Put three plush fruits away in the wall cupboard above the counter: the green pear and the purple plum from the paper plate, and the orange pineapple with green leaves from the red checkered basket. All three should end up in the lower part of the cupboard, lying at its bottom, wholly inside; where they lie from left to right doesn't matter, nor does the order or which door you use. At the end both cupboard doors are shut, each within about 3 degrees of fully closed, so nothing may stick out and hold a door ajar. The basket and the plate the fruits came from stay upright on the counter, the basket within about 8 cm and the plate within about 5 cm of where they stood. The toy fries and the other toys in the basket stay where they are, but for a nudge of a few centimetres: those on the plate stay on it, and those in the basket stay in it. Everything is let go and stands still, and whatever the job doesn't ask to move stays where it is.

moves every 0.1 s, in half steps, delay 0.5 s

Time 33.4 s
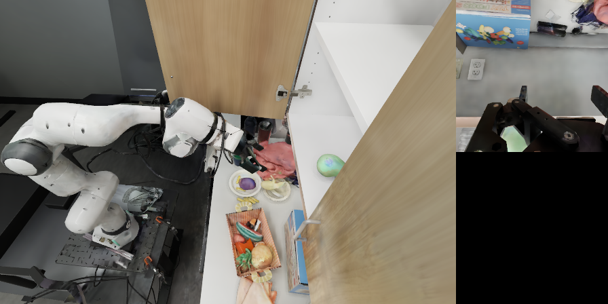C550 R530651367573568502499498600084e366616358

R478664558499508525500
R479664560499508525500
R479664560499508525500
R482664564499508525500
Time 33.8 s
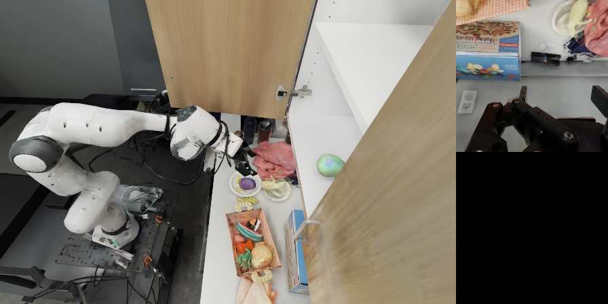C550 R526675379564577500502498600084e370616360

R482664564502508526500
R488652564502508526500
R494640563499506525500
R498618556499506523500
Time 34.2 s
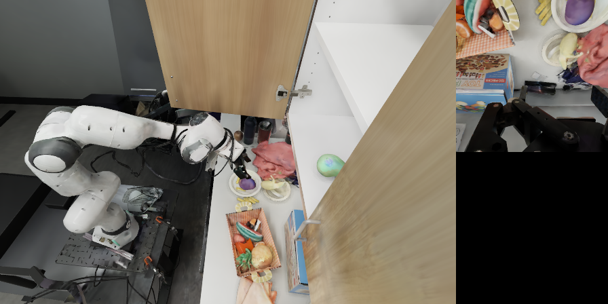C550 R523699391554584498505499600084e379617360

R501600549498506519500
R501574533497506515500
R502554518496504511500
R501532504495504507500
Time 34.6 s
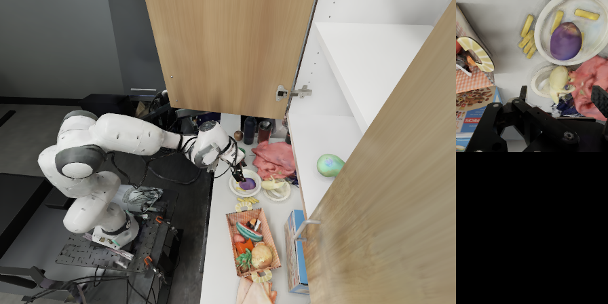C550 R520723402544590498508498600084e393620358

R498516492495502505500
R495508487493502504500
R493504485493502504500
R490504484493502504500
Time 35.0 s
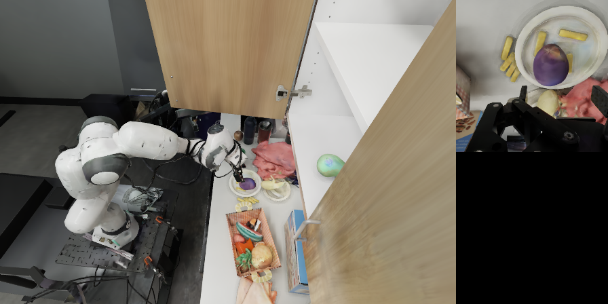C550 R520737411536593499510498599084e406625357

R490504484495502503500
R491504488
R494500491
R494500493
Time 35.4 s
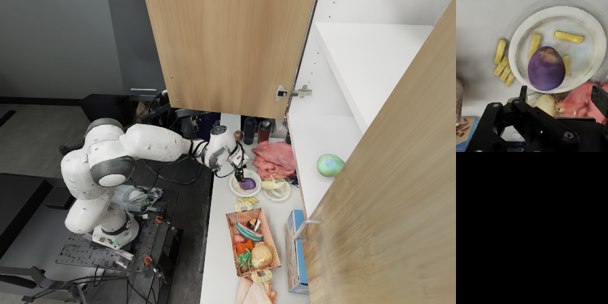C550 R521740413535594499510497599084e409627357

R495498497
R495496497
R495496497
R495496497
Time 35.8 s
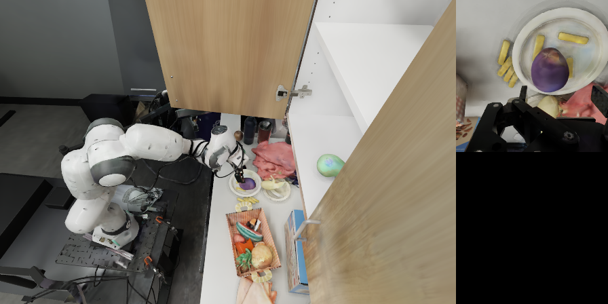C550 R521740412533594497511499599084e409627357

R495498497
R496500499
R496502499
R496502499
hold
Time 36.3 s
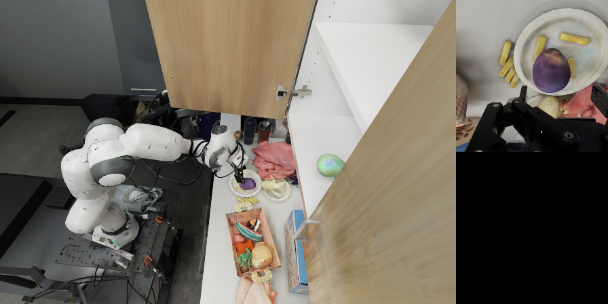C550 R521740411533594497511500599084e409627357

hold
hold
hold
R511522502500494500500
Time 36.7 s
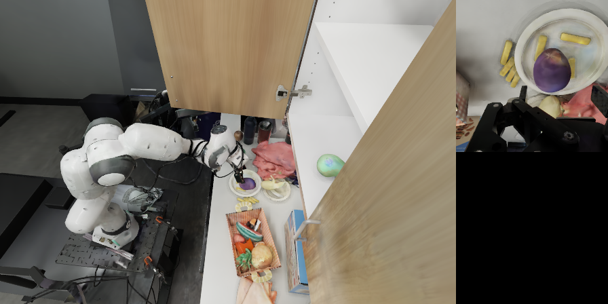C550 R520740411533594496511500599084e409627357

R520546500500488500500
R529568500500482500500
R538584504502478500500
R541586507502480500500
R543580511502484500500
R544566515502488500500
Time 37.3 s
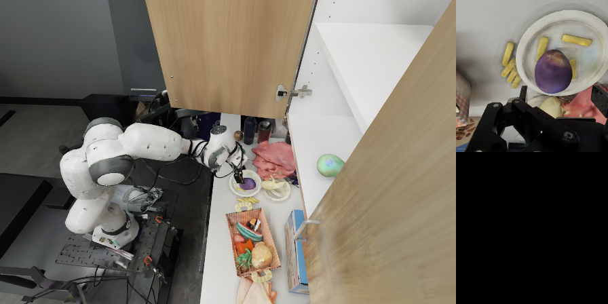C550 R520741410533594496511500599084e409627357

R543556517502490498500
R539542518502492498500
R535534517501492496500
R530524514501494496500
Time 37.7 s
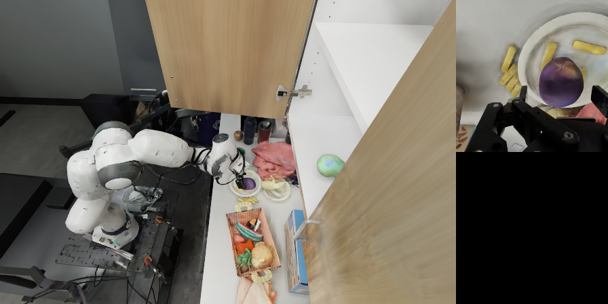C550 R522750408533595497506501600084e415631356

R525516513501496496500
R523512511
R521510512
R519510512502496498460
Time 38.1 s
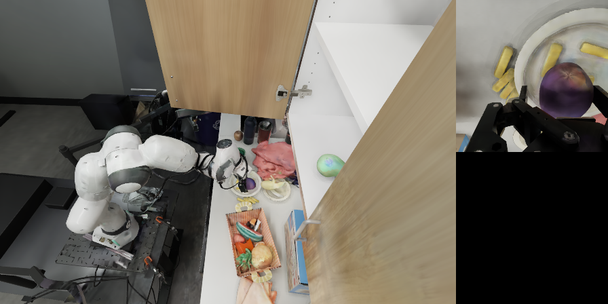C550 R524758409532595498503501600084e420635356

R519512512502496498460
R517512511502498498460
R512510508502498498460
R507506505502500500460
